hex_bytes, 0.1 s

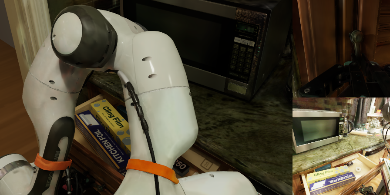R -167 800 706, 63 43 65, -30 90 -30, 12. Camera 671, 0 57 82, 100 0 0

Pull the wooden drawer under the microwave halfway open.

800800800800800800FFB
